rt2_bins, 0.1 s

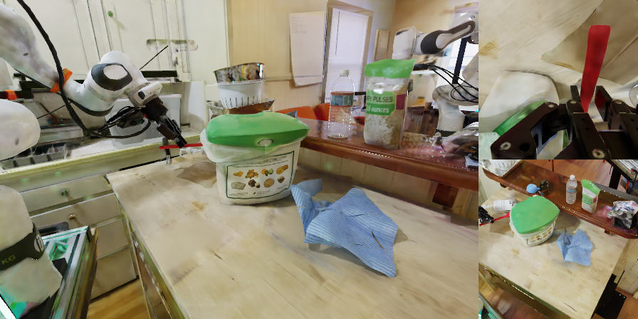R 401 286 138, 49 -29 -82, 40 91 -8, 21. Camera 290 -517 347, 35 88 -33, 92 -38 -4

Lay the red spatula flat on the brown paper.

0 128 128 122 128 127 128 255
